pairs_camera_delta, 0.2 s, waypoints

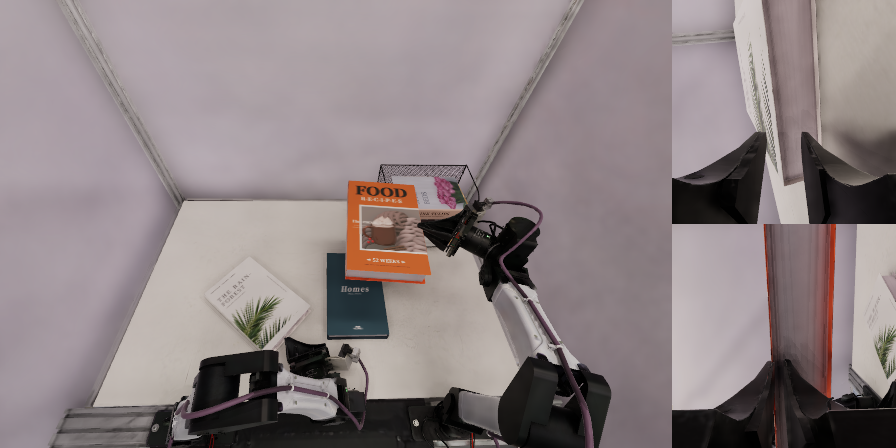R 206 6 664, -80 -48 37, -4 65 76, 7. L -117 321 754, -29 -52 81, 14 81 57, 29. Camera 836, 3 -64 -77

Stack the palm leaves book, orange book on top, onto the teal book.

R: position x=+0 y=-1 z=+0 rotation rx=+0.0 ry=+0.1 rz=+0.0 grip=-5 | L: position x=+3 y=-5 z=-4 rotation rx=+2.1 ry=-3.6 rz=+6.0 grip=-1
